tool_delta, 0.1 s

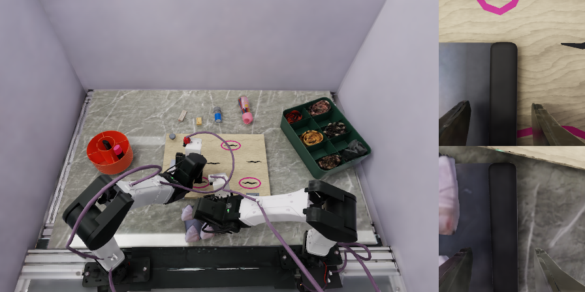R 28 930 317, -12 80 59, 97 -2 23, 44. L -77 917 473, 5 60 80, 100 3 -9, 42. Camera 972, 3 85 53, 100 -3 0

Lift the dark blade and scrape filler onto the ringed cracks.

R491497512501500499501 L491503511499502499501
